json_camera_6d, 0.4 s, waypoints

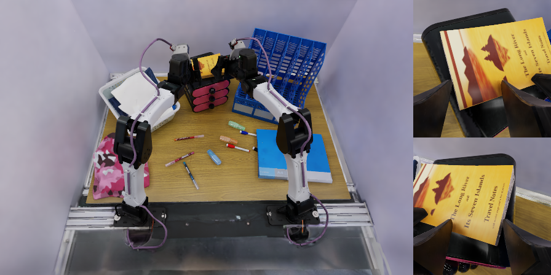R 57 -308 1014, -56 -56 62, 83 -32 46, 67. L -66 -288 1005, 19 -64 75, 96 -3 -27, 65. Camera 953, 0 -48 -87
{"right": {"position": [0.057, -0.308, 1.014], "rotation": [0.059, -0.765, -0.641, 0.828, -0.321, 0.459], "gripper": 0.067}, "left": {"position": [-0.066, -0.288, 1.005], "rotation": [-0.194, -0.772, -0.606, 0.962, -0.030, -0.270], "gripper": 0.065}}

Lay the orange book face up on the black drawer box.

{"right": {"position": [0.064, -0.308, 1.007], "rotation": [0.151, -0.804, -0.576, 0.766, -0.273, 0.582], "gripper": 0.066}, "left": {"position": [-0.075, -0.287, 0.991], "rotation": [-0.308, -0.768, -0.562, 0.912, -0.071, -0.403], "gripper": 0.065}}
